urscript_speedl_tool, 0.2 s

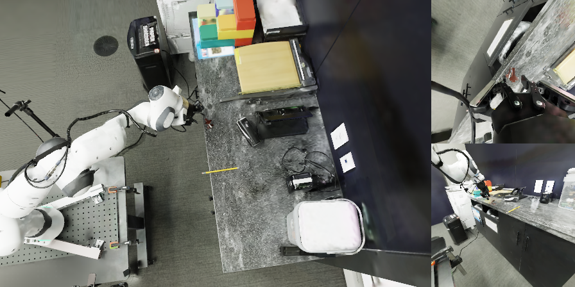R -85 1348 564, 44 90 7, 64 -36 68, 43. Camera 1427, 0 95 30, 100 0 0

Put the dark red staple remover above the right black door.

speedl(in_tool([0.002, -0.001, 0.091, 0.02, -0.01, 0.00]), a=5)
rq_move(149)
